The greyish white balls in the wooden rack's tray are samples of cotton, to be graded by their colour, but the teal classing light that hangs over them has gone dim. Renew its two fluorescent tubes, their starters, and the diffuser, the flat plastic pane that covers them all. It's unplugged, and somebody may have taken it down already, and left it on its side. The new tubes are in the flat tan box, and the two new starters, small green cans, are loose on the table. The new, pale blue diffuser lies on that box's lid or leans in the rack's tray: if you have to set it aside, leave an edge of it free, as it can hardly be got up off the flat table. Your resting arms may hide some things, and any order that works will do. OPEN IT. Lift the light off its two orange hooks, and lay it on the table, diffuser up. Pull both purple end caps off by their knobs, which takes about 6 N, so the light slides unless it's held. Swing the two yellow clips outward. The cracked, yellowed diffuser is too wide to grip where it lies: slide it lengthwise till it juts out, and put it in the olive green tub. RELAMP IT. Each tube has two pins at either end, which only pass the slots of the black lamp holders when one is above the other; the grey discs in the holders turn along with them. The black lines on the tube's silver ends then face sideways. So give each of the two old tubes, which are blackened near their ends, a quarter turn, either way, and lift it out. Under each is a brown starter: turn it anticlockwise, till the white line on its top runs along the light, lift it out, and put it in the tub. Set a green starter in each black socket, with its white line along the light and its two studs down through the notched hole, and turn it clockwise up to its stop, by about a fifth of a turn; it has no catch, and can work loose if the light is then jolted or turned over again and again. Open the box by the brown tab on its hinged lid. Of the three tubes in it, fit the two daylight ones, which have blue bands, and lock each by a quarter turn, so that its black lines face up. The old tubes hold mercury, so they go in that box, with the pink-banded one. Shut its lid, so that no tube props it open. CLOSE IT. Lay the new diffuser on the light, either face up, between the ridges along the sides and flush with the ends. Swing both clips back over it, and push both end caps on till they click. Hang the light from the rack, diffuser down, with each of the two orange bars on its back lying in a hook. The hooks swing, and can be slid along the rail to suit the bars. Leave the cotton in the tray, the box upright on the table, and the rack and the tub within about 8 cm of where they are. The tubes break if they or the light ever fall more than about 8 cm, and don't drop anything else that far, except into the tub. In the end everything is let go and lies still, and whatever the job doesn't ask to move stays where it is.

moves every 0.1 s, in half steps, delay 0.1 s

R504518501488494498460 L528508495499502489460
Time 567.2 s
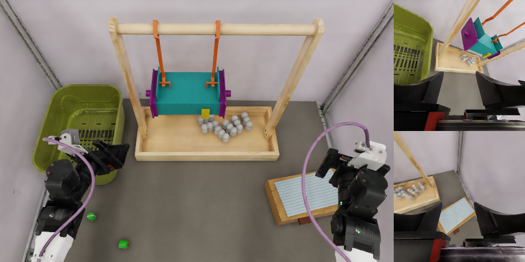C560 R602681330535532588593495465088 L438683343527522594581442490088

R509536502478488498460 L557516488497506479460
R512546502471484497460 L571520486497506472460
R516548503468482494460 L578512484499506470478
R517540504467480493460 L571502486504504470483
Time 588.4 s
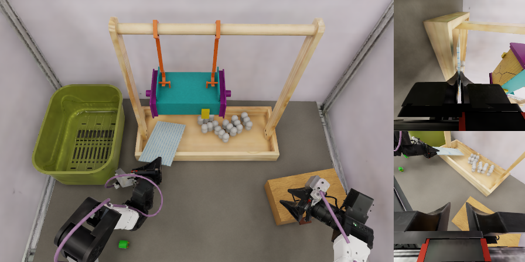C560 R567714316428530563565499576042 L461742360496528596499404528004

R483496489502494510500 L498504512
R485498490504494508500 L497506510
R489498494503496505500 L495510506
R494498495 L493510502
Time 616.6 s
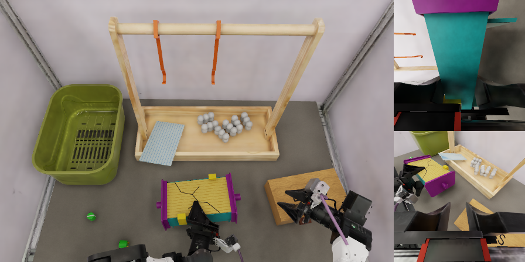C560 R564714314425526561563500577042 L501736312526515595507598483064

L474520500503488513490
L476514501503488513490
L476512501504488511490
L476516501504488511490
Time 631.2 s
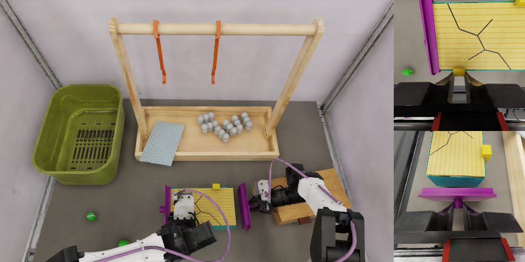C560 R544746315413549495494500600022 L488739296500583556600498503026

L502502494
L502502494
L502502494
L501502496
L501502496
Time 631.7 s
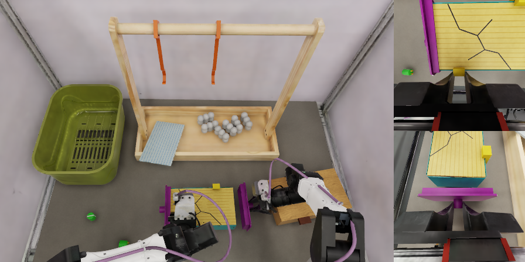C560 R544746315413549495494500600022 L489739296499582557600499503026

L499502494
L499502494
L499502494
L498502496
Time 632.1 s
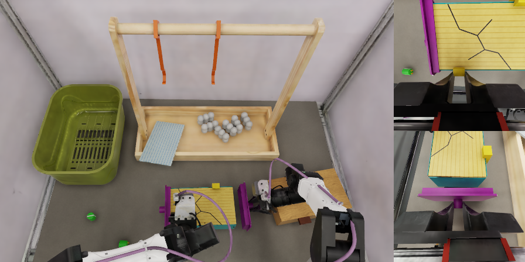C560 R544747315413549495494500600022 L489739296498582558600499504026

L500502497
L498502496
R502496486484504494490 L501502496497502500521
R503492471469508487490 L501502496497502500521
R503484459457512480490 L500502497497502500520
R505476450449514473490 L509494505
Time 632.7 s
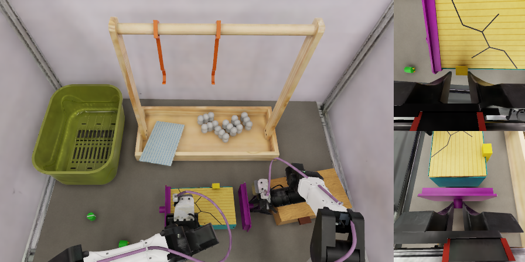C560 R544746314414550494497507600022 L487741294495584555600503505045

R505468447447514469490 L517490511506502492500
R505462447447514467490 L517488511506502492500
R507464448447518464490 L517488511506502492500
R509468445447518461490 L514490512506502492500
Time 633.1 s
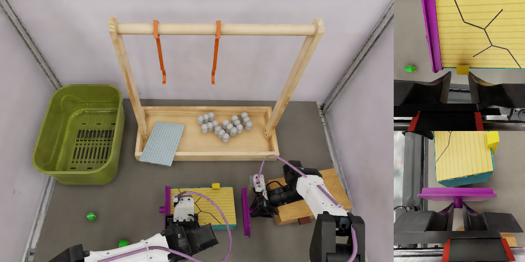C560 R545743309420558487505529596022 L487741294495584554600503505046

R510472444449520461490 L505468491504504498500
R512472448452520460490 L494446469502506504500
R510478456464516468490 L490442465502504507500
R510478459466518466490 L493428484507518498500
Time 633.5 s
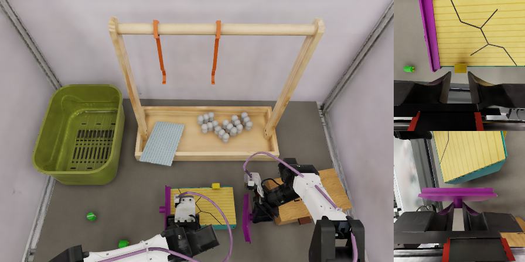C560 R546740303429567478521550584022 L488738291497584554600503501046

R512480458465518463490 L489428507512528492500
R513480456462522458490 L482428522515540489500
R513480456462524455490 L480434527517548486500
R516482456462526452490 L479450529516554487500
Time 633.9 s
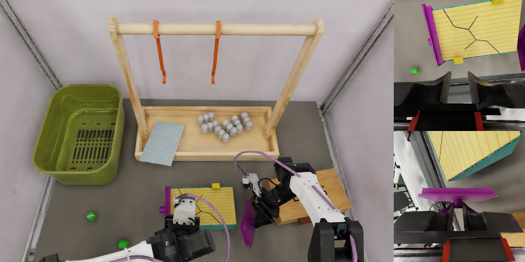C560 R546739299437572472534558574022 L488728291509581558599497489046

R517484457463526451490 L484462526515560489500
R519484458466528451490 L486472523515562489500
R518486460467528449490 L492476519516566487500
R518490460469528446490 L492482519519566487500
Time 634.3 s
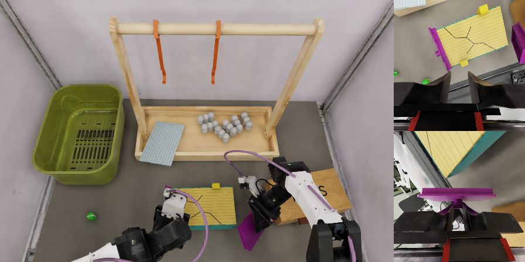C560 R547738294448579466554561559022 L482722295528576559594492466046

R518492463471528444490 L493482518520568485500
R518494466474530444490 L495486519521570484500
R520496470476530444490 L493486518521570484500
R521502471479530444490 L493490518524572484500
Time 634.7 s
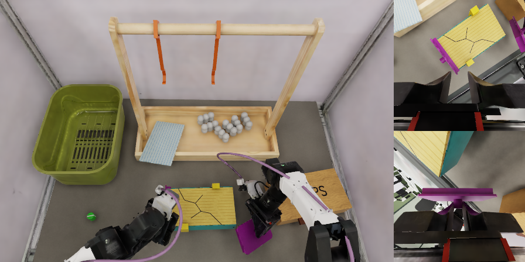C560 R548737290462584461573553543022 L476722299546570554582490443046

R520506473481530445490 L494492516525574482500
R519514474482530443490 L494498513525576482500
R520522473482532443490 L493502512525578479500
R520532473483532442490 L494506508525580476500
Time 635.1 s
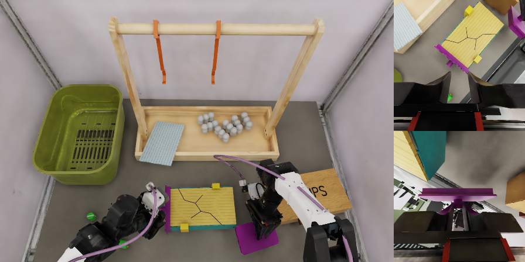C560 R549738288475588459588538528022 L470723303562564546565492424046

R522540474486532442490 L493512505523582475500
R522550477490530443490 L493526502522582474500
R519558480495528444490 L490536500520582473500
R516566484497520456490 L486544507526576472500
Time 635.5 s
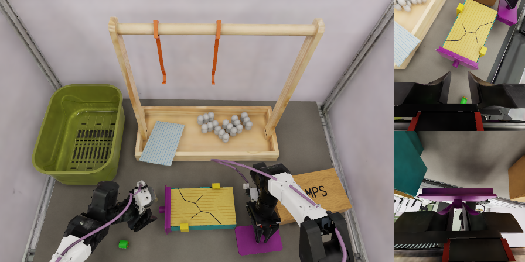C560 R550743286489589456598518512022 L464728308576557530541493409046

R513570487500512466490 L487544515530570476500
R513560490501506477490 L496522515532558477500
R516552484498500483490 L523514514524544478500
R515542479495498488490 L539512506514532480500
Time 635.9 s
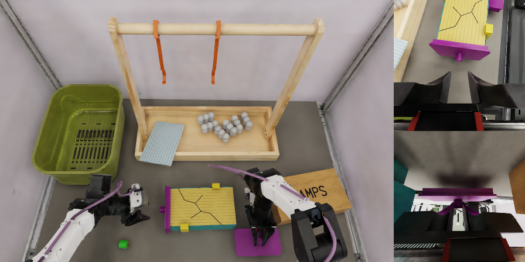C560 R550751285497589455600506504022 L459740311584552512515498401046

R516536474493496489490 L546518501501522483500
R515524476493496489490 L538508501500516484500
R514514480495496491490 L528494500500510484500
R514508483496496492490 L518484500503508484500
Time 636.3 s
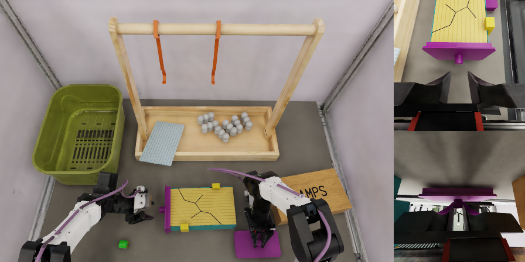C560 R550755284498589454600504504022 L462745312586551505506499400046

R514508483496496492490 L518482497500506484500
R514508483496496492490 L516482493499506486500
R514508483496496492490 L518484491497506485500
R513508485496496492523 L514486493496506486500
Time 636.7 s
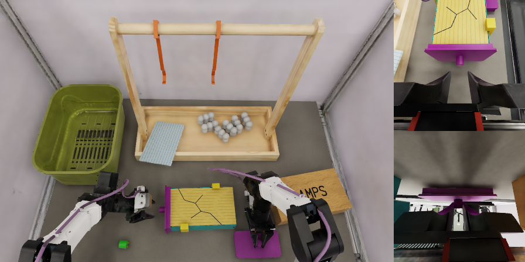C560 R551755284499588453600503504022 L463744312587549505505501400046

R510506488498496493523 L511488493496504489500
R507504495500496497521 L507492495498502493500
L504492498
L500496500
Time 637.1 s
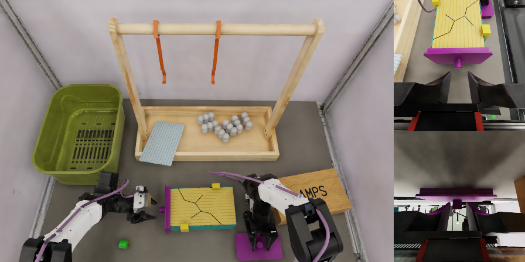C560 R552756282502588452600501506043 L464743311589545503503500400046

hold
hold
R498484499500500500500
R500472497498500499500
R499464494
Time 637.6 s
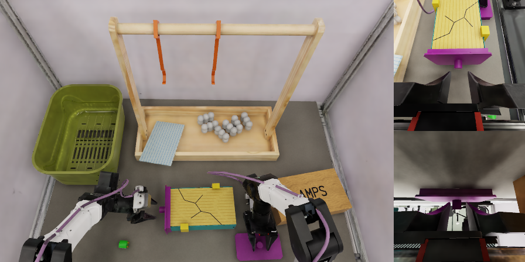C560 R552756282502588452600501506043 L464743311590544503503499400046

R501460496
R499458502
R496458507
R495460512
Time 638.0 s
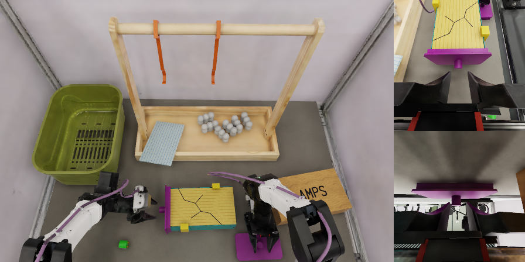C560 R553754281503587450600500506043 L464742311590544503503500400046

R495460512
R497460510506502502500
R496464507
R496470507
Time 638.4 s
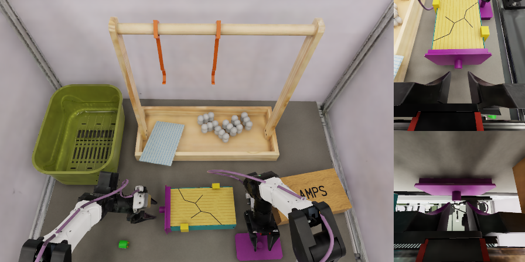C560 R553751281503587451600500506043 L464742311590544503503500400046

R496476507
R496480507
R495480509
R495480509
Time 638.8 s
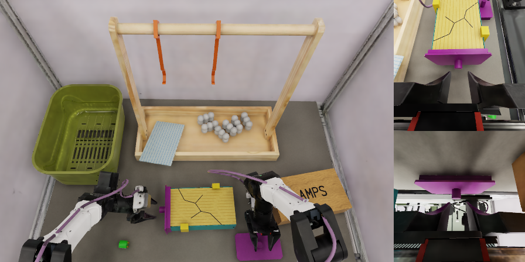C560 R553750281503587451600500506043 L464742311590544503503500400046

R495482509
R497488503
R498494499
hold
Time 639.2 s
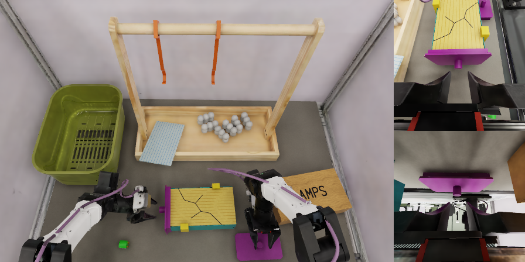C560 R552747282502588453600501506043 L464742311590544503503500400046

hold
hold
hold
R474470500510506498500
R449436496519514495500
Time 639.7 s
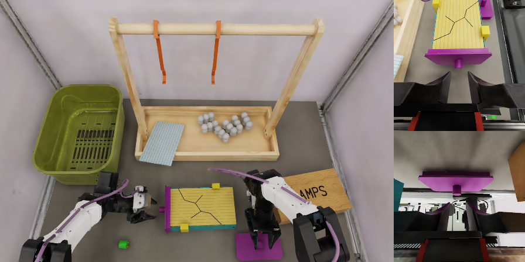C560 R552747282502588453600500505043 L464742311589545503503500400046

R425426503535514495500
R413432511544514497500
R437460507533514498500
R437476510531514497500
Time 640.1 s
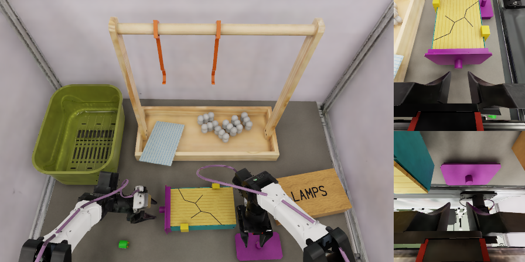C560 R540736283501596472600500504043 L464742311589545503503500400046

R433482518537512497500
R440484523537510497500
R426478530546506501500
R422480537550510502500
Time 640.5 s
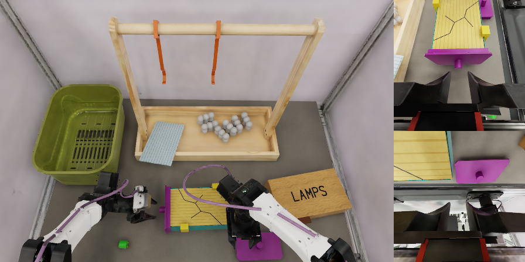C560 R531732281503599484600497502043 L464742311589545503503500400046

R432486537546510501500
R421484536550508505500
R417482540553510505500
R426482540550508505500
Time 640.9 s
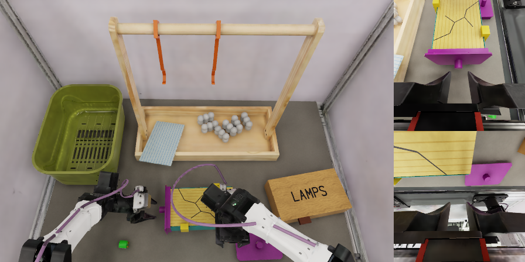C560 R523730282504600499600496501043 L464742311589545503503500400046

R413480539553506508500
R410484542555508506500
R419490542549508507500
R407494540549508507500
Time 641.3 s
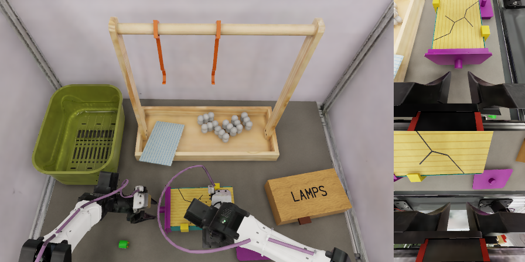C560 R513726282502598520600498502043 L464742311589545503503500400046

R406498541552508507500
R414496541547508506500
R409502531545502509500
R418504530539504509500
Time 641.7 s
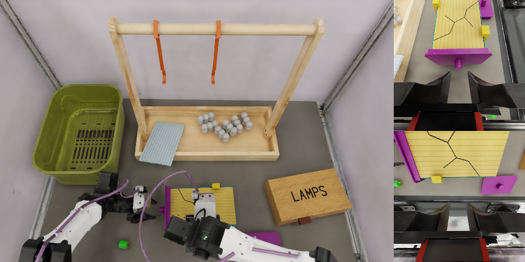C560 R502726283501593537600498502043 L464742311589545503503500400046

R420506527536502509500
R426506524532500508500
R442514530528502507500
R455518535523502506500
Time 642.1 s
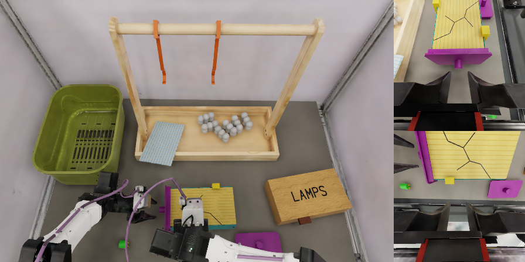C560 R494727283500588547600498503043 L464742311589545503503500400046

R461520538520502507500
R465522533518502507500
R469526531516502503500
R473528529514500502500
